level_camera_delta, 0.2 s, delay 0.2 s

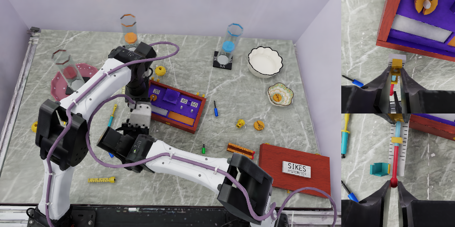R -75 779 255, -3 70 71, 100 9 -4, 10. L -66 774 352, 9 99 5, 100 -9 -1, 13. Camera 851, 4 92 40, 100 -5 0

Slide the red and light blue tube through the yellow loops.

R500500510501502501490 L501501499500500500487
